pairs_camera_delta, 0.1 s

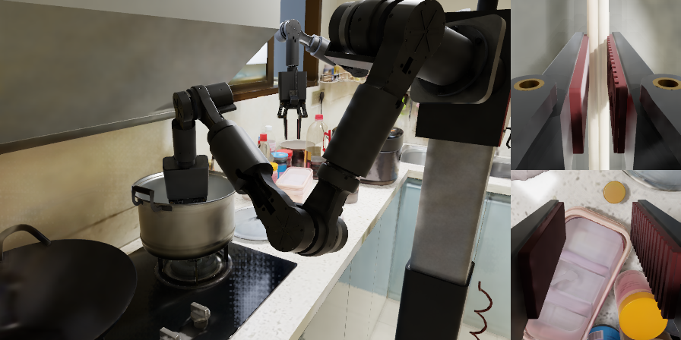R 131 -123 1296, 2 98 18, -100 3 -6, 36. L -168 141 931, -9 73 68, 98 -6 20, 9. Camera 529, 0 -95 -31

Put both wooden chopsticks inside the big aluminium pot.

R: position x=+0 y=+0 z=+0 grip=+2 | L: position x=+0 y=+7 z=+2 rotation rx=+0.0 ry=-0.1 rz=-0.1 grip=-9
